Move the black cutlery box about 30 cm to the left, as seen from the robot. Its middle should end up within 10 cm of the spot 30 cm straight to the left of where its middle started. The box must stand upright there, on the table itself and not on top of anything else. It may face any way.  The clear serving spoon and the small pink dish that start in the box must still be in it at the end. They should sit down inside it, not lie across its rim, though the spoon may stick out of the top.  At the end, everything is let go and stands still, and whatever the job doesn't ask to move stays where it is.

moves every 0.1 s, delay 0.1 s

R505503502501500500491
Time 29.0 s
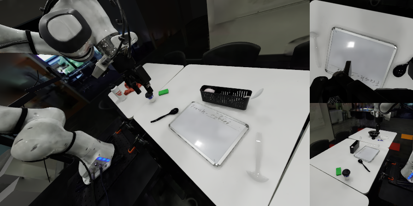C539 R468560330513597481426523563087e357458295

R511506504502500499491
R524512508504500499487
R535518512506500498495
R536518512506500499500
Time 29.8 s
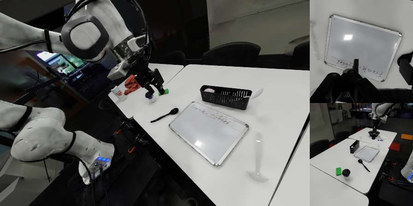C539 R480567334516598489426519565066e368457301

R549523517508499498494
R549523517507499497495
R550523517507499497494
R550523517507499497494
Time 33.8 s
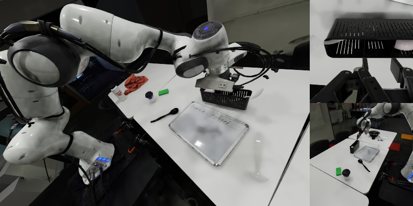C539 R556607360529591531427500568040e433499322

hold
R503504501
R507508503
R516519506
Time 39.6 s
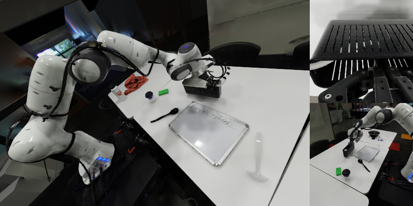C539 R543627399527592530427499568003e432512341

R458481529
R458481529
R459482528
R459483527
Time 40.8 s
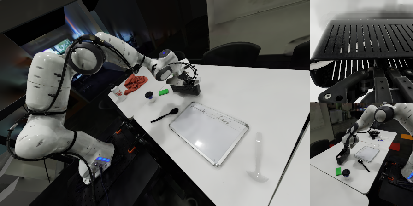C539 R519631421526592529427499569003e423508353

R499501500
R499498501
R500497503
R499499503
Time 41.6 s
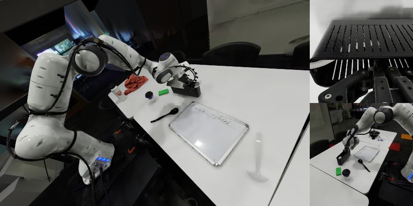C539 R520634420527592528428500569003e423510353

R498499504
R498499504
R498499504
R498499504
R498498502
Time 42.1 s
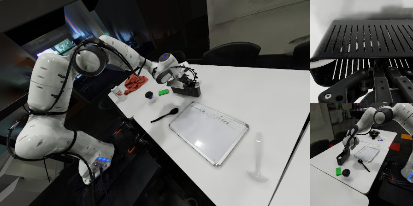C539 R520635420528592529428500569003e423510353

R498498501
R499498500
R499498499
R499498499
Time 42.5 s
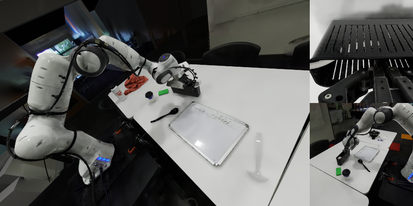C539 R519635421528591530428499569003e424510353

R499498499
R499498499
R499498498
R499499498
R499499498
R499499498
R499499498499499500529
R499499498499499500529
R499499498499499500527
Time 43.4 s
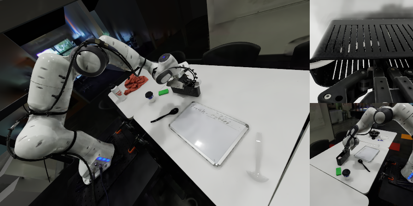C539 R519635421528591530427499569009e424510353

R499499498499500500518
R499499498499500500509
hold
hold
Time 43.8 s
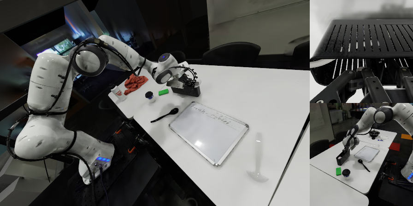C539 R519634421528591530427500568032e424510353

hold
hold
hold
hold
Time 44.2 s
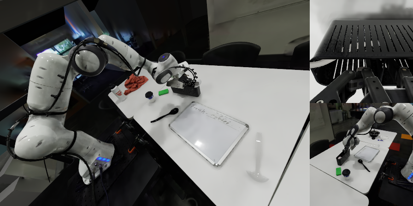C539 R519634421528591530427500568032e424509353

hold
R498496501
R498490499
R496476497
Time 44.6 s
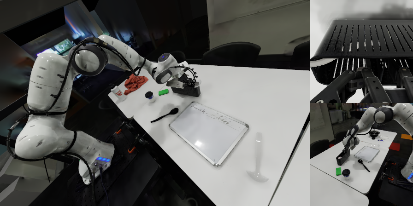C539 R519633421528591529427501568032e423508353

R494463494
R488450488
R481443482
R475445477500501503500
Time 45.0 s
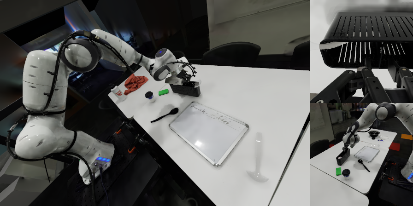C539 R519624420530591530427502568032e420502351

R471450474500501504500
R473463477499501504500
R477474482499500503500
R484487488
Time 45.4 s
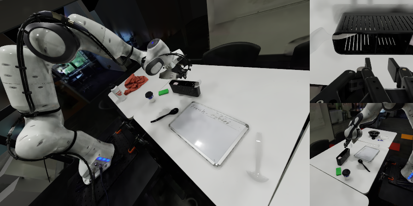C539 R514608414530591530427501569032e414488345

R489495494
R494500498
R497501500
hold
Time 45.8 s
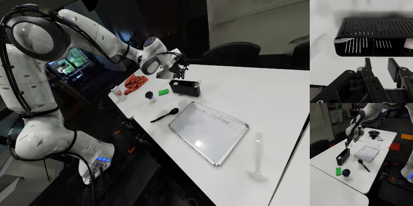C539 R511607412529591530427501568032e412485343

R500499502
R500499502
R500499502
R500499502
R501499502
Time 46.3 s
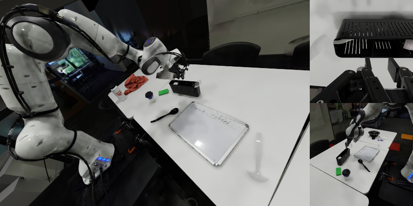C539 R510607411528591529427501568032e412485343

R501499502
R502500502
R502500502
R502500502
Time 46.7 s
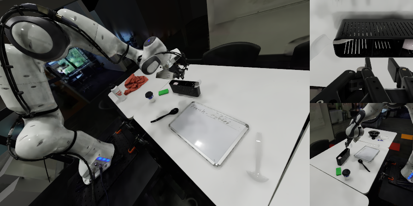C539 R510607412528591529427500568032e412485343

R502501501
R501501501
R501502501
R501502501
R501502501
R501502501
R501502501
R501502501
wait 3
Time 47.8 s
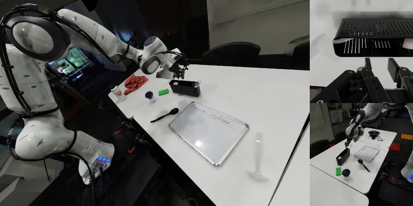C539 R511607412528591529427500568032e412485343

hold
hold
hold
hold
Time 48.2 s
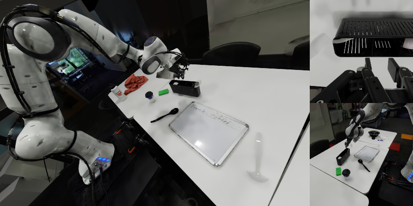C539 R511607412528591529427500568032e412485344

done
